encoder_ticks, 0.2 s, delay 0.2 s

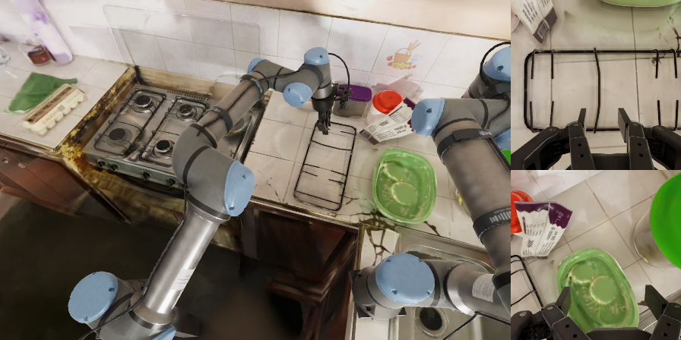R joints -96 -69 -116 -69 76 40, 379 -622 316, 23 -27 -94, -76 -65 0, 87. L joints -128 -152 -28 -86 74 74, 576 -317 139, -11 -27 -96, -92 38 0, 40. Camera -139 -22 956, 55 -1 -83, -5 -100 -2
954,1260,725,1260,2914,2508,87,596,324,1725,1074,2886,2885,40

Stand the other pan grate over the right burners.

954,1260,725,1260,2914,2508,88,592,312,1710,1103,2880,2881,40
